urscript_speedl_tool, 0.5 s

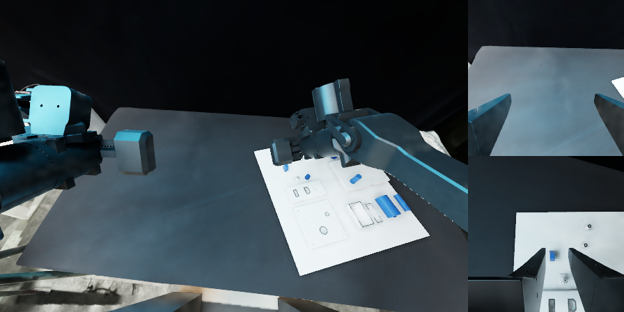R 169 411 290, -13 85 51, 97 1 23, 23. L -208 258 203, 5 64 77, 100 0 -7, 85. Camera 541, 0 84 55, 100 0 0

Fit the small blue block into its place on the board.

speedl(in_tool([-0.049, 0.003, 0.078, 0.00, 0.00, 0.00]), a=5) # right
rq_move(184) # right
speedl(in_tool([0.000, 0.000, 0.000, 0.00, 0.00, 0.00]), a=5) # left
rq_move(0) # left
